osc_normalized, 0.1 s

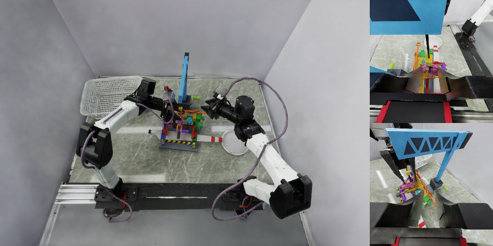R 336 -112 289, 64 76 -16, 77 -62 16, 32. L 327 3 220, -13 -96 -24, -99 13 0, 45. Camera -150 -2 952, 50 -2 -86, 0 -100 2

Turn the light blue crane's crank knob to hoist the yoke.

[0.068, -0.034, -0.045, -0.028, -0.009, 0.032, 0.08, 0.001, -0.002, 0.006, -0.010, -0.017, -0.007, 1.00]
